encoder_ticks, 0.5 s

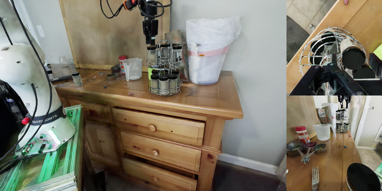R joints 5 -9 4 -121 0 110 12, 492 80 254, -2 0 -100, 3 100 0, 59. Camera 227 -597 354, 26 85 -46, 94 -33 -9
2103,1946,2099,670,2045,3301,2184,59

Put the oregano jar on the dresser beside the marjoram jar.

2103,1955,2100,640,2045,3350,2191,59
